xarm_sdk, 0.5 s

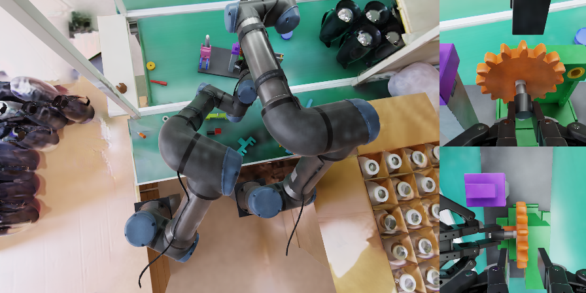R 686 -336 202, 0 1 -100, 95 -31 0, 33. L 642 -324 112, 76 -30 -58, -35 -94 3, 19. Camera 140 -14 994, 13 -11 -99, -18 -98 8
right.set_servo_cartesian([685.9, -336.3, 201.5, -179.7, -0.6, 72.0])
right.set_gripper_position(323)
left.set_servo_cartesian([642.5, -323.6, 112.4, 176.8, -54.2, -17.7])
left.set_gripper_position(181)

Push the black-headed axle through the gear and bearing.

right.set_servo_cartesian([685.9, -336.2, 201.7, -179.8, -0.6, 72.1])
right.set_gripper_position(324)
left.set_servo_cartesian([649.6, -325.3, 110.2, 176.8, -54.1, -17.7])
left.set_gripper_position(0)
